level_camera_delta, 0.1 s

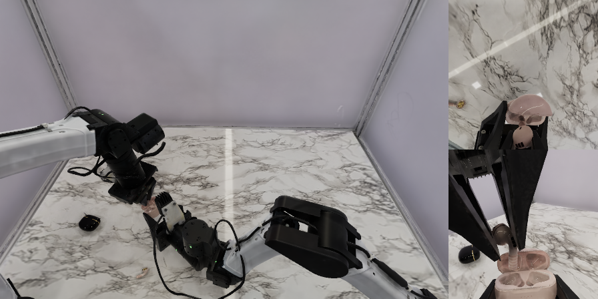R -173 585 423, -72 -1 69, 69 4 72, 49. L -190 535 423, 10 99 13, 43 -16 89, 15. Camera 673, 1 66 75, 100 -2 0

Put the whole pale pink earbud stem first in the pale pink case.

R500500500500500500489 L501507500499502498499
